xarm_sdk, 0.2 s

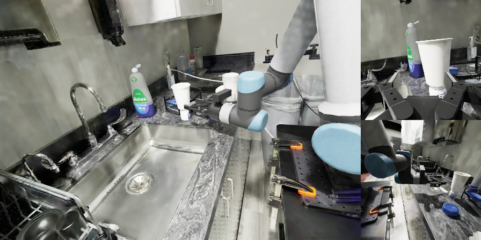R 533 -143 114, 93 -36 4, -36 -93 -10, 73. Camera 275 530 421, 39 -80 -46, -92 -36 -15
arm.set_servo_cartesian([533.3, -142.9, 113.7, -67.2, -83.6, -133.9])
arm.set_gripper_position(730)

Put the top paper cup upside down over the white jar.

arm.set_servo_cartesian([558.0, -181.2, 76.7, -229.2, -89.5, 15.1])
arm.set_gripper_position(734)
